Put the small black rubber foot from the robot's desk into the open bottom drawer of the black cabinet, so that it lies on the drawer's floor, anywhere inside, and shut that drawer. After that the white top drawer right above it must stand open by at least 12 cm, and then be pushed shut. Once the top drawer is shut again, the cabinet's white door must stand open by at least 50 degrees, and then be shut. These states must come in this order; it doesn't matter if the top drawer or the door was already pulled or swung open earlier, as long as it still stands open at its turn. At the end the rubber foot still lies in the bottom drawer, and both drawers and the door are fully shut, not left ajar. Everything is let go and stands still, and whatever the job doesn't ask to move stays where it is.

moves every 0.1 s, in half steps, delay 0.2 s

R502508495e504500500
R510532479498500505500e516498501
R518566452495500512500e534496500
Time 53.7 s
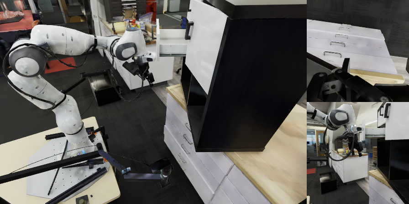C539 R494646471521598507444505583088e379570404

R529610422491500518500e556494503
R532652393488498524500e578494507
R527690366483496529500e596496511
R510718342480494535500e609500518
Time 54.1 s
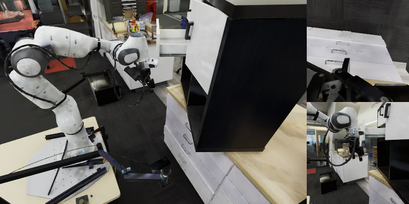C539 R496658461512599505446503584088e384570404

R485734319477492539500e617504525
R484668369483492527500e585506521
R461666356481492528500e584510526
R435664336478490532500e584514531
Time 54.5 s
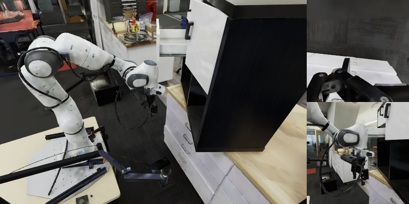C539 R495690436493600495445500584088e397570406

R399676293473490539500e592520538
R421632338479492529500e572516530
R404620324479492529500e572520539
R386600311478492532500e569524545
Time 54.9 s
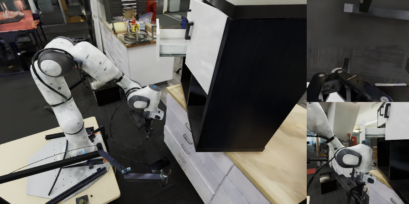C539 R481716408474595484444499583088e410572411

R355586282476492535500e569528554
R385562330480492526500e552522547
R385540339479492524500e547524552
R388518349478490523500e543526557
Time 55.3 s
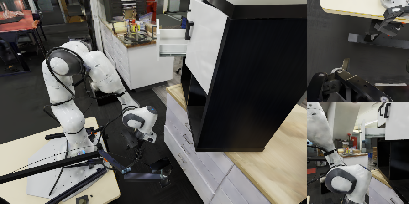C539 R461728381459588475444497583088e419575416

R377502341476490524500e540528560
R378488347478492523500e536528560
R394478370481494519500e530526557
R419476400483494515500e523522549
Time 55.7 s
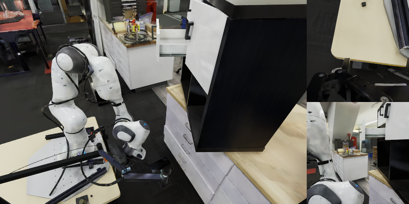C539 R445729363450580468443498582088e424578421

R449480432488492511500e516516539
R474486459492492506500e509512527
R491492478495492503500
R498494488498494501500
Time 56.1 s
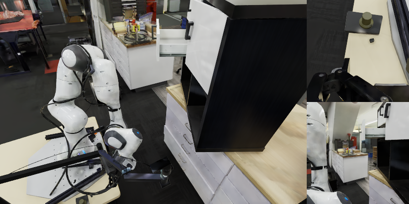C539 R435726351445575463443499582088e427580426

R500496491498494501500
R498498492
R498498492
R499498494
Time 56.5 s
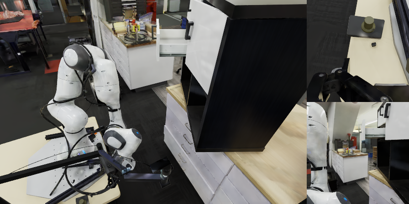C539 R435726350445574461442500581088e427581428

R500498496
hold
hold
hold
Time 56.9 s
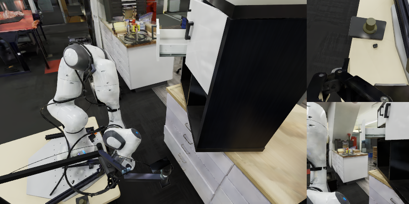C539 R434726349446574460441500581088e427581428

hold
R477516490500500500460
R453532479500500500460
R448534478500500500460
R438546471501502502460
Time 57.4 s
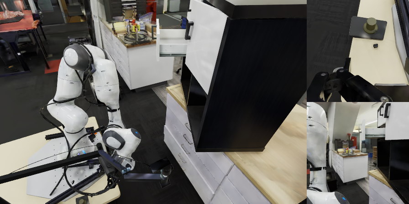C539 R433727349447574460440501580074e429582428

R443550473501502502470
R454544477501502502480
R462542479501502502491
R470540482
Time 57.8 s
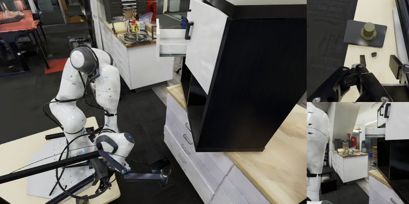C539 R424733346447575460441500580034e435586427

R477540485
R480536488
R484532490
R490530494
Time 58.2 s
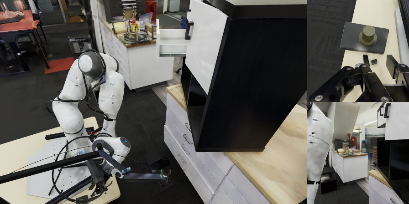C539 R420738343447574460440500580034e442590426

R493528495
R495528496
R497526495
R500524496
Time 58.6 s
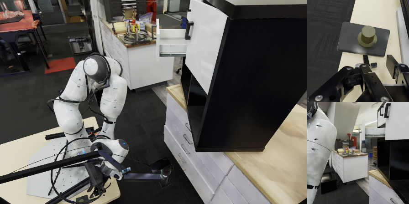C539 R418741343446574460439499579034e446594425

R502522495499506498500
R504518495499506498500
R505516497499506498500
R505512497498506496500
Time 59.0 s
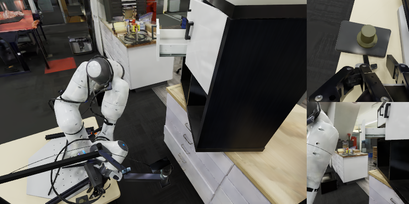C539 R418743342446574460439499579034e448596424

R506512499498508496500
R504510500498508496500e506502481
R504510500499508498500
R504508500499506498500
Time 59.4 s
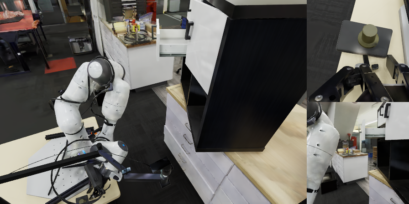C539 R418743342447574459438499579034e449596424

R503506501
hold
hold
hold
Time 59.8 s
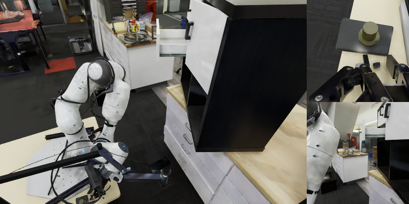C539 R418744342446575461441500581034e449597422

hold
hold
hold
R500498500500500500466
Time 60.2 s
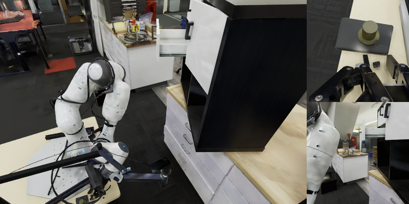C539 R418744342446575460441500580034e450597422

R500498500500500500466
R500498500500500500469
R500498500500500500480
R500498500500500500490
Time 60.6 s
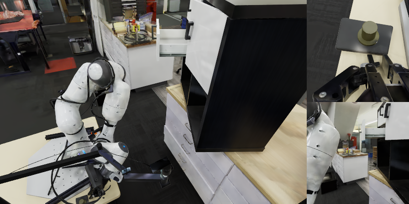C539 R418744342446574460441500580010e449597422

R502498499500500500490
R502498499500500500490
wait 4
R508476507
R516454514
R544440538
R569438568
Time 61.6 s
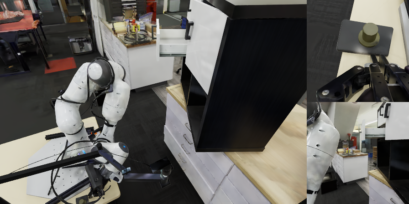C539 R418742341445573459441500581010e447594423

R590448595505500497490
R602458609507502496490
R607464611506502495490
R609466610506504495490
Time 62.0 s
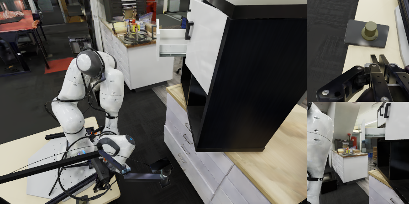C539 R430733349445572457439501579010e436586427

R598470598504506495490
R586476588505506497490
R567484573505506497490
R552488561504504498490
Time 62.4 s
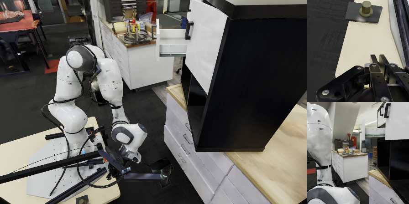C539 R446727363446573458439501580010e427581428

R532496544
R517500532
R507506526504504500490
R500506522504504500490
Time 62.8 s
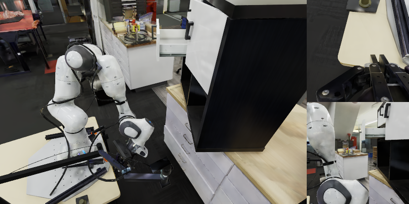C539 R452725367447573458439501579010e426580428

R500508522504504500490
R502508521504504500490
R502506517
R503504510
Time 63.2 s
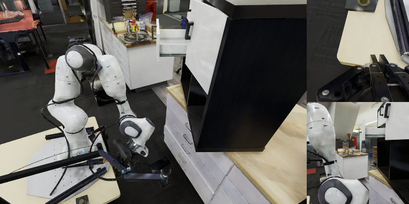C539 R451726368446574459441501580010e426580428

hold
hold
R500500496
R499500494
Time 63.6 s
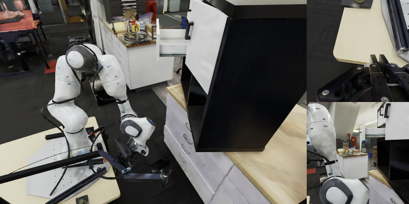C539 R452726370446574461441500581010e426580429

R499500494
R499500494
R499500494
R500500496
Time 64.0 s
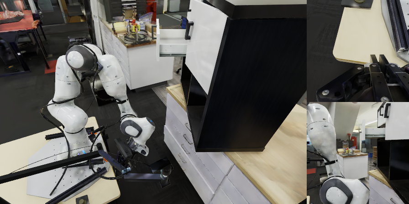C539 R452726370446574461441500581010e426580429

hold
hold
hold
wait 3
R514500509504498498490e497496495
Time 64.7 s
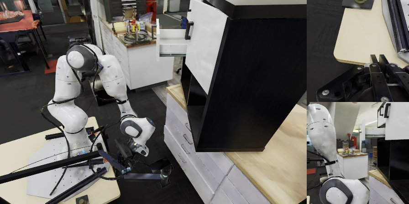C539 R452726370446574460441500581010e426581429

R553496533512492494490e493492483
R613484570528482488490e485484467
R679458619545472479490e474474446
R739410664561462470490e456464424
R684414632551472476490e457466430
R705356652558464468490e442462420
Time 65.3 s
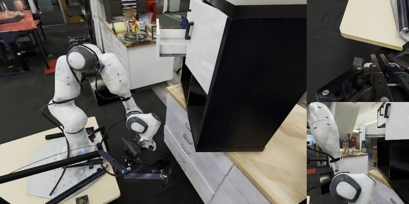C539 R473724382456583466430492572010e425579426

R723284673566452457490e424458415
R671316639551460464490e435468432
R680234659554450452490e416466433
R608304604536464465490e438476454
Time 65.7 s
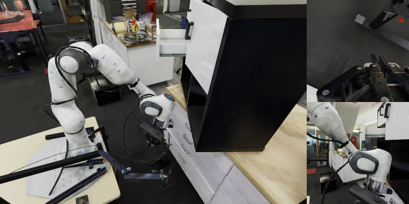C539 R507701407478597486416488552010e419575417

R617218631542450451490e421476456
R574292590527464466490e441484470
R572194621532448449490e422484471
R540276585521462462490e442488480
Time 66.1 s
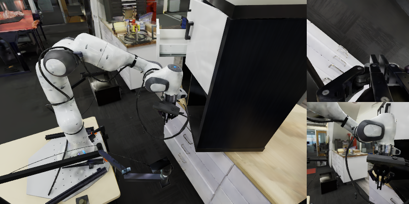C539 R526666425501600505405500531010e409572411

R523186610524448447490e421488482
R504274572515462460490e442492488
R478204592515452447490e426494491
R475292560510466463490e446496496
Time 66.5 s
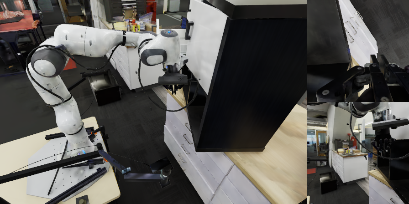C539 R532625441522595521403521510010e399570408

R446242578507458453490e436498502
R419232583505454448490e430500505
R434296564502464461490e449500506
R425320555499468464490e452502507
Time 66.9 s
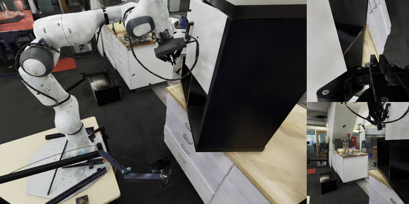C539 R526588453539586533410543491010e390569407

R443380534498478474490e467502506
R472428519498486483490e483502507
R490468507498494492490
R502492499
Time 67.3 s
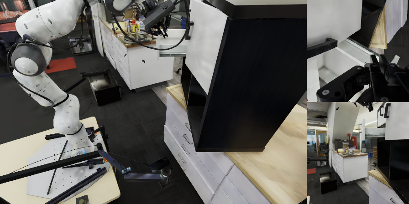C539 R515563462547579540422558478010e383570407

R506500495
R504500495
R504498495
R504498498
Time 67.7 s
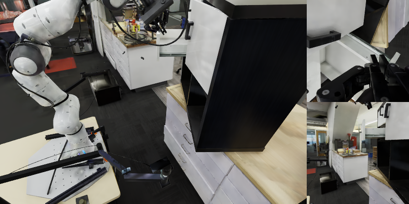C539 R515563462548579540422559477010e383570408

hold
hold
hold
hold
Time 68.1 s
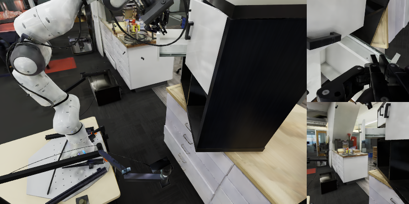C539 R515563461548579539422559478010e383570408

hold
hold
hold
R515504542499504498490
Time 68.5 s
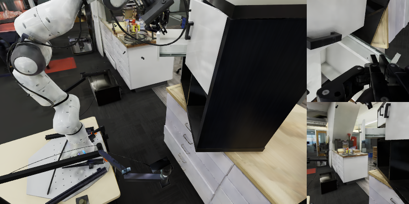C539 R516563461548579539422559478010e384570408

R529510582499506498490
R546512618498510496490
R561514635497512495490
R572512634495514494490
R578510633494514492490
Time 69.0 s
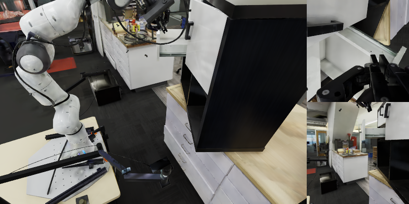C539 R519565478548579538422558478010e390570412

R580508632494512492490
R582508636495512494490
R583514637495510494490
R584518639495508494490
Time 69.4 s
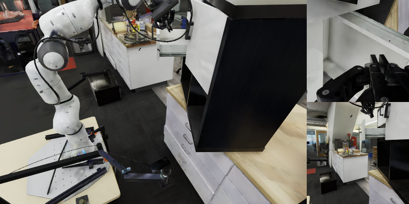C539 R527569494550580534421558478010e402571418

R584536635494504497490
R578552628493502499490
R571570610491500500490
R562584594491500500490
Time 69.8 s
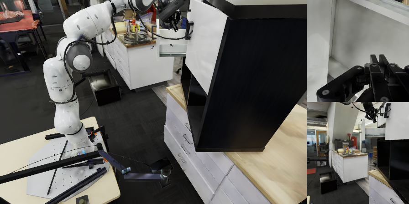C539 R538575511550581530421557477010e419577427

R545586569493498499490
R530580550494498497490
R518562534495498494490
R506550524494498492490
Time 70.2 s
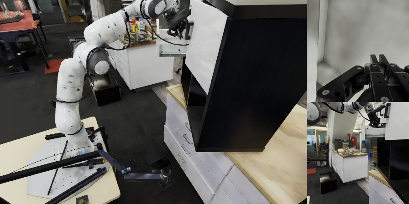C539 R547591520546584528419553474010e430584434

R497540515494498492490
R494534510494498492490
R494526505495498491490
R491520505495496491490
